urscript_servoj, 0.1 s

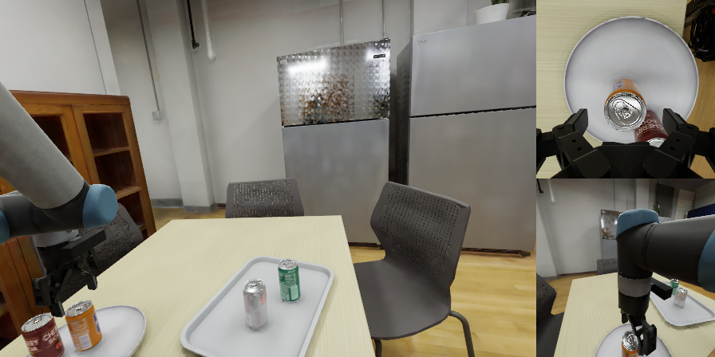R joints -159 -75 130 -145 -90 103, 355 283 134, 0 0 -100, -99 -14 0, 85. Camera -14 -339 507, 92 30 -23, 29 -95 -10
servoj([-2.7672, -1.3140, 2.2722, -2.5262, -1.5701, 1.8003])
rq_move(1)

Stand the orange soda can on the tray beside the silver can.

servoj([-2.7676, -1.2920, 2.2765, -2.5563, -1.5707, 1.7997])
rq_move(0)
